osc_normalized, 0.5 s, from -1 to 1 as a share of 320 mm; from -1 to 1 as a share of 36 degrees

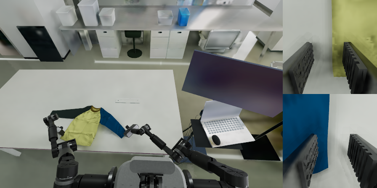R 542 218 24, 41 53 -74, 77 -64 -4, 32. L 472 879 17, 0 0 -100, -33 -94 0, 32. Camera -71 23 1336, 64 4 -77, 4 -100 -1

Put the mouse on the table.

[-0.021, -0.141, 0.211, -0.005, -0.004, 0.004, -1.00, -0.042, -0.105, 0.174, 0.006, 0.001, 0.009, -0.82]
